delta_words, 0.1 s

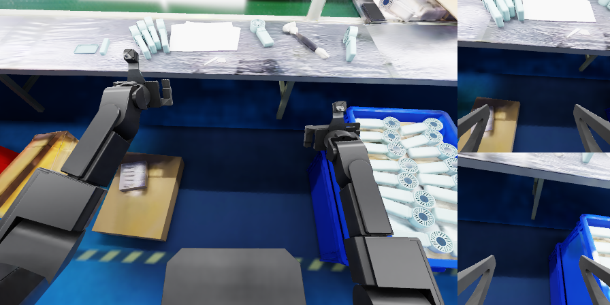R 303 514 384, 10 54 84, 99 -15 -3, 99. L -225 435 460, 3 60 80, 100 -6 0, 99. Base. Camera 549, 0 87 50, 100 0 0

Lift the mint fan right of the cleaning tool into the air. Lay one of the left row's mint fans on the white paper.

R right 0 L left 3 up 15 away 8 tipnear 6 tipright 2 close 1 B500500500
